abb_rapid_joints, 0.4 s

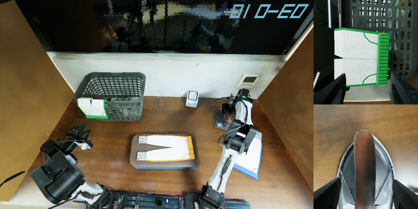R joints -29 140 129 -55 -7 -15, 517 -509 95, 42 -10 -90, -21 -98 1, 69. L joints 52 92 32 51 76 98, 323 401 200, 92 -40 -3, -4 -1 -100, 58. Camera -63 -19 862, 65 2 -76, 1 -100 -2
T_ROB_R: MoveAbsJ [-29.0,140.0,129.1,-55.1,-6.8,-14.7], vmax, fine, tool0;
T_ROB_R: g_MoveTo 69.5;
T_ROB_L: MoveAbsJ [52.4,91.7,31.9,50.6,76.1,98.3], vmax, fine, tool0;
T_ROB_L: g_MoveTo 58.1;

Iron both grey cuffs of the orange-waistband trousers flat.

T_ROB_R: MoveAbsJ [-28.7,141.3,126.7,-53.4,-6.5,-14.5], vmax, fine, tool0;
T_ROB_R: g_MoveTo 69.9;
T_ROB_L: g_MoveTo 58.0;
